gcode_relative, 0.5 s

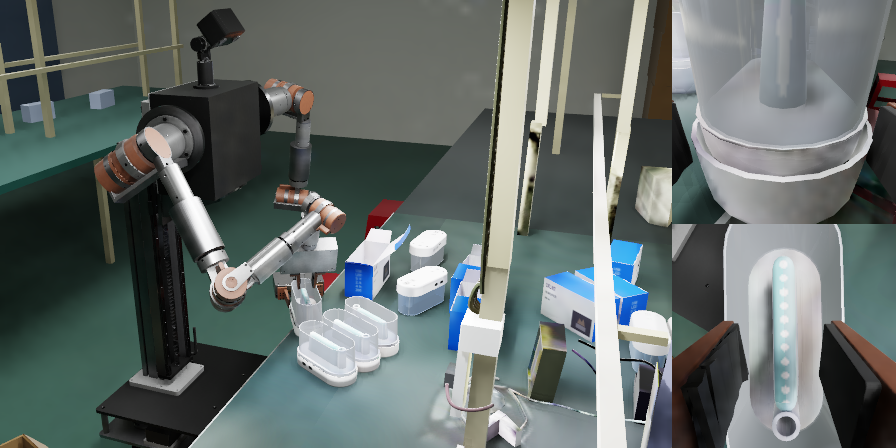R 298 -128 129, -22 36 -91, 87 50 -1, 33. L 254 -50 31, 50 -86 -5, -86 -50 0, 72. Camera 950 -1674 906, -32 88 -34, 94 34 0

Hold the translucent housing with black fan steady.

T1 G91 G1 X4.0 Y-6.0 Z-22.4 A-0.5 B-0.4 C1.0 S32.4
T2 G91 G1 X0.0 Y0.0 Z0.0 A0.0 B0.0 C0.0 S61.7
